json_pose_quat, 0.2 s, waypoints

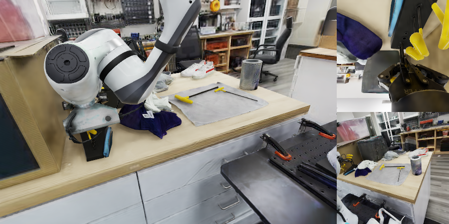R 518 607 118, 81 2 -58, -2 100 0, 11. Camera -104 561 374, 82 -33 -47, -40 -91 -6
{"arm": {"position": [0.518, 0.607, 0.118], "rotation": [0.457, -0.009, 0.889, 0.005], "gripper": 0.011}}

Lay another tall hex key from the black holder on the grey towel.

{"arm": {"position": [0.510, 0.602, 0.119], "rotation": [0.458, 0.005, 0.889, 0.003], "gripper": 0.000}}
